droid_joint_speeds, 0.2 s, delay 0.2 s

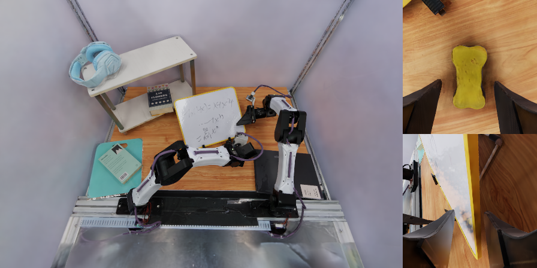R joints -4 148 119 -73 -74 -47, 442 -181 60, 0 96 -27, 56 -23 -80, 39. L joints -68 130 95 -29 -30 -42, 249 -135 19, 60 -16 -79, -31 -95 -4, 60. Camera -113 11 861, 51 2 -86, 2 -100 -1

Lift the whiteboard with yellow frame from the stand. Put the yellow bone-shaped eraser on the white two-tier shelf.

[-0.01, 0.01, 0.03, -0.05, 0.00, -0.04, 0.70, 0.00, 0.01, 0.01, -0.02, -0.02, -0.01, 0.44]
